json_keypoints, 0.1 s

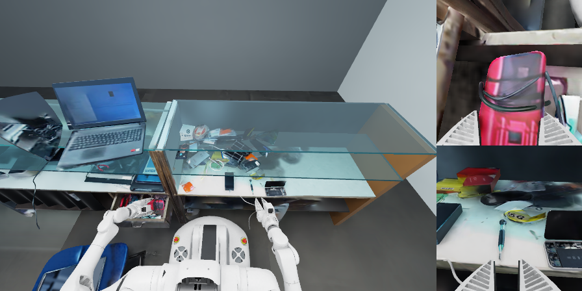R 455 -319 476, 87 9 -48, 10 -99 1, 26. L 476 417 335, 55 -22 -80, -83 -15 -53, 71. Camera -73 -58 1569, 68 1 -74, 1 -100 0
{"right": {"points": [349.7, -329.4, 533.5, 452.3, -296.0, 476.1, 457.0, -342.1, 476.4]}, "left": {"points": [409.1, 444.3, 431.4, 437.8, 410.7, 311.0, 513.3, 424.0, 359.4]}}

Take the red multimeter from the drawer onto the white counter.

{"right": {"points": [349.8, -329.4, 533.7, 452.2, -295.1, 476.1, 457.2, -343.2, 476.5]}, "left": {"points": [386.8, 435.8, 455.3, 429.1, 405.8, 339.8, 492.0, 410.1, 389.7]}}
